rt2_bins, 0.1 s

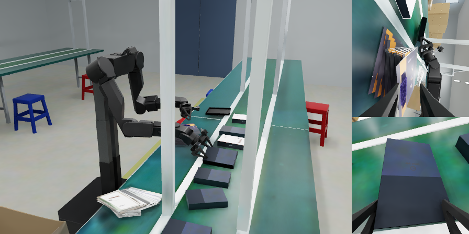R 627 -131 51, 83 1 -56, -11 -98 -18, 91. L 403 209 114, 56 -77 -31, 18 -25 95, 29. Camera 993 -1665 832, -32 88 -34, 94 34 0

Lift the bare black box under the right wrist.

0 128 125 130 138 125 128 33 128 128 128 128 128 128 179
